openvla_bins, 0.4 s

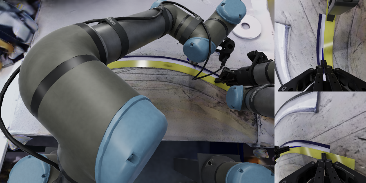R 359 -50 785, -42 5 91, 77 55 32, 0. L 241 -136 777, -5 30 95, -41 87 -29, 5. Camera 752, -2 -33 -95

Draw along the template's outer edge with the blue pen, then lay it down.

128 128 128 128 128 128 0 113 123 130 128 124 124 0
